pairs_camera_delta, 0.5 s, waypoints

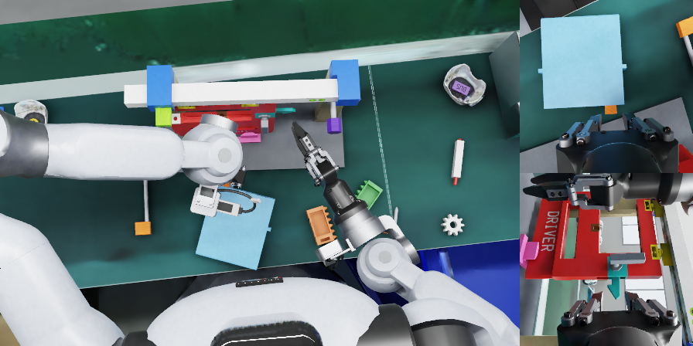R 67 -80 1117, -53 -84 15, -1 -17 -99, 32. L -71 12 1211, 1 14 99, -97 -25 4, 32. Camera 1273, 0 -17 -99

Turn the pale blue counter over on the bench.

R: grip=+1 | L: position x=+1 y=+7 z=+40 rotation rx=+0.2 ry=+0.2 rz=+0.7 grip=+1
